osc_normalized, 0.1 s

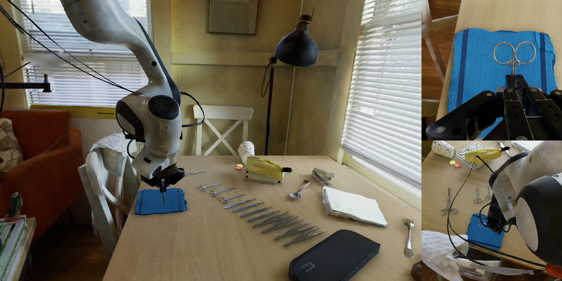R 463 172 56, 13 52 -84, 98 -22 1, 5. Camera 252 -579 432, 43 86 -27, 90 -44 3

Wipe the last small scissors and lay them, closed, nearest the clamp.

[0.000, -0.001, -0.009, 0.008, 0.004, -0.002, 1.00]
